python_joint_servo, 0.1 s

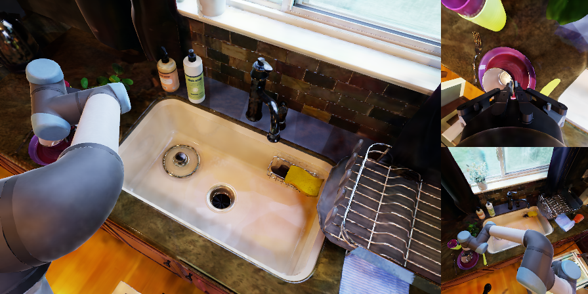R joints -133 -50 76 -123 -74 23, 686 -364 59, 26 13 -96, -87 -40 -29, 6. Camera -18 -148 805, 27 -47 -84, -88 -48 -1
arm.servo_j([-2.320, -0.866, 1.331, -2.141, -1.299, 0.399])
arm.gripper.move(0.006)

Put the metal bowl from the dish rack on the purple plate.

arm.servo_j([-2.321, -0.870, 1.337, -2.149, -1.297, 0.398])
arm.gripper.move(0.046)
